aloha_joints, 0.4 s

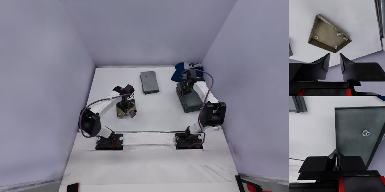R joints 1 90 73 -52 -6 -9, 329 -282 134, 35 11 -93, 21 -98 -4, 2. L joints -32 84 65 -72 0 101, 229 204 122, -1 1 -100, -73 68 2, 37. Camera -167 40 969, 50 -1 -87, -1 -100 0
[-0.562, 1.460, 1.136, -1.260, -0.008, 1.760, 0.41, 0.023, 1.575, 1.278, -0.905, -0.104, -0.150, 0.02]

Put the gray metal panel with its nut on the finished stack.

[-0.562, 1.460, 1.136, -1.260, -0.008, 1.760, 0.42, -0.002, 1.591, 1.266, -0.861, -0.070, -0.159, 0.00]
